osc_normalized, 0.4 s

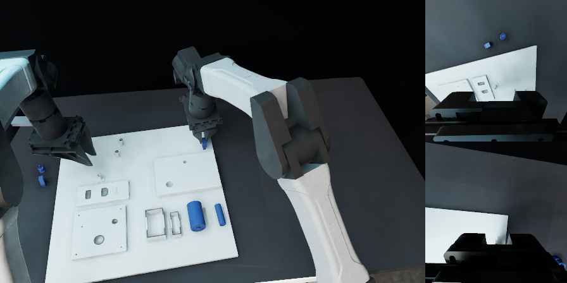R 469 -64 30, 33 4 -94, 12 -99 0, 10. L 399 196 94, -2 -9 -100, 98 -21 0, 26. Camera -115 0 707, 64 -10 -76, -15 -99 0

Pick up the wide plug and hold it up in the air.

[-0.010, -0.007, 0.174, -0.010, 0.007, 0.000, 1.00, 0.000, 0.000, 0.000, 0.000, 0.000, 0.000, 0.28]
